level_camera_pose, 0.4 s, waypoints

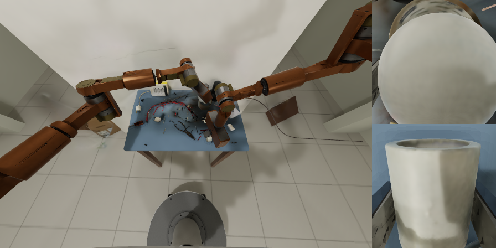R 138 605 239, 0 100 1, -26 -1 97, 35. L 97 538 467, 35 91 24, 57 0 -82, 57. Base. Head 0 62. Camera 640, 0 88 47, 100 0 0
R535651310500600501474499597035 L524635367535591524557500418057 B500500500 E500500

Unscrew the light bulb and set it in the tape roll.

R534654310500600500475500597000 L526640368535591524557500418053 E500499
